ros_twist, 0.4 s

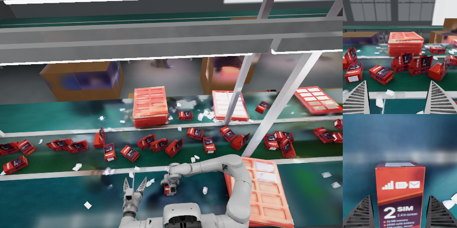R 369 38 40, 16 11 -98, 0 99 11, 113. L 343 256 231, 93 -1 -36, -1 -100 0, 119. Camera -107 34 1324, 68 -3 -73, -6 -100 -2

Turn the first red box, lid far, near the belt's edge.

right_twist: {linear: {x: -0.019, y: -0.015, z: 0.128}, angular: {x: -0.01, y: 0.09, z: -0.11}}
right_gripper: {position: 0.112}
left_twist: {linear: {x: 0.000, y: 0.000, z: 0.000}, angular: {x: 0.00, y: 0.00, z: 0.00}}
left_gripper: {position: 0.119}
